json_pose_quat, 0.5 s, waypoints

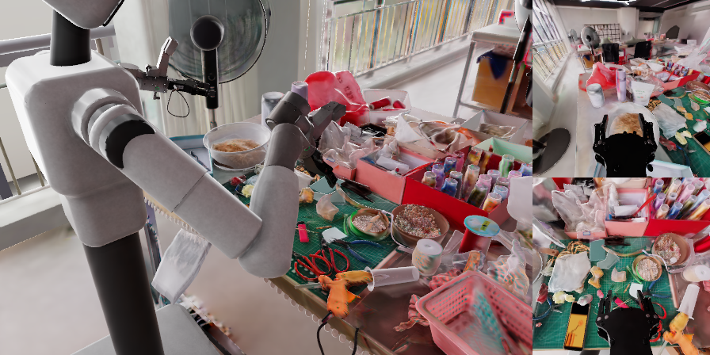R 495 -201 162, 53 8 -84, 10 -99 -3, 58. L 469 331 265, 93 -26 -26, -28 -96 -2, 70. Camera -171 -846 713, 51 69 -51, 80 -60 0
{"right": {"position": [0.495, -0.201, 0.162], "rotation": [0.031, -0.958, -0.046, -0.280], "gripper": 0.058}, "left": {"position": [0.469, 0.331, 0.265], "rotation": [0.079, 0.785, -0.116, 0.604], "gripper": 0.070}}

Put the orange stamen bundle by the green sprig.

{"right": {"position": [0.523, -0.079, 0.065], "rotation": [-0.002, -0.994, 0.025, -0.105]}}
